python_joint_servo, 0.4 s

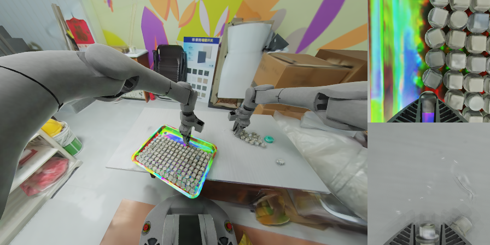R joints 33 -44 -109 -60 11 -14 58, 636 -365 36, 14 -4 -99, 99 2 14, 30. L joints -47 4 130 -69 -39 21 -54, 535 -3 50, 0 -1 -100, -87 49 0, 15. Base. Camera 51 25 646, 75 -1 -66, -1 -100 0
right.servo_j([0.573, -0.768, -1.902, -1.048, 0.200, -0.249, 1.017])
right.gripper.move(0.030)
left.servo_j([-0.828, 0.062, 2.261, -1.197, -0.683, 0.374, -0.950])
left.gripper.move(0.015)
base.move(0.000, 0.000, 0.000)

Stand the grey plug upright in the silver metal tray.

right.servo_j([0.573, -0.767, -1.902, -1.046, 0.201, -0.245, 1.017])
right.gripper.move(0.031)
left.servo_j([-0.820, 0.059, 2.263, -1.191, -0.681, 0.373, -0.946])
left.gripper.move(0.009)
